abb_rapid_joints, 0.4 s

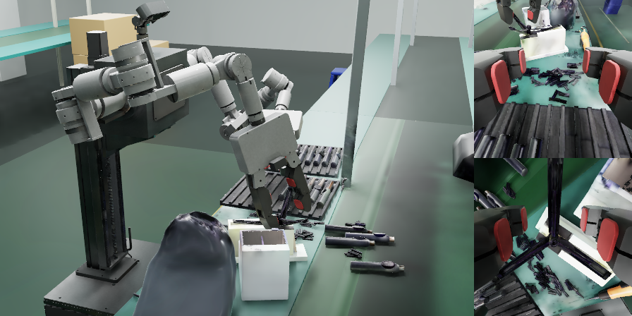R joints 17 70 0 -75 -87 -86 -88, 585 -272 151, 29 8 -95, -56 -79 -24, 105. L joints -112 -82 106 -114 -70 86 41, 427 22 169, 8 -91 -41, -100 -5 -8, 106. Camera 935 -1681 852, -32 88 -34, 94 34 0
T_ROB_R: MoveAbsJ [17.2,70.2,0.2,-74.9,-87.3,-86.4,-88.4], vmax, fine, tool0;
T_ROB_R: g_MoveTo 104.9;
T_ROB_L: MoveAbsJ [-112.4,-81.8,106.4,-114.5,-70.3,86.2,41.3], vmax, fine, tool0;
T_ROB_L: g_MoveTo 106.0;

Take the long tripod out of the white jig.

T_ROB_R: MoveAbsJ [16.4,67.3,-1.2,-81.5,-89.4,-82.4,-84.9], vmax, fine, tool0;
T_ROB_R: g_MoveTo 82.7;
